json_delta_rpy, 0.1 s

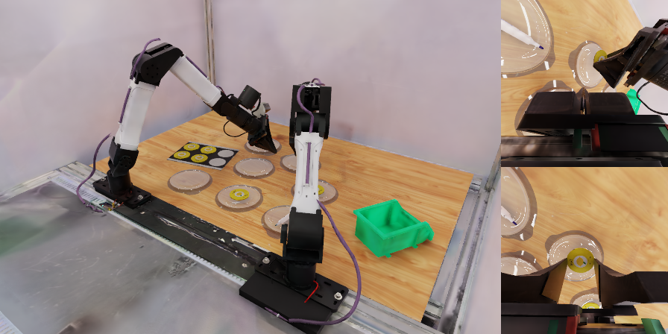R 509 -37 45, 43 22 -87, 49 -87 3, 58. L 435 44 60, 62 -47 -63, 8 -76 64, 0. Camera -532 -560 621, 71 51 -49, 59 -81 0

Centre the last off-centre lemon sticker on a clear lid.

{"right": {"position": {"x": -0.6, "y": 0.1, "z": -1.7}, "rotation": {"roll": -0.2, "pitch": 0.2, "yaw": 0.3}, "grip": 0.59}}
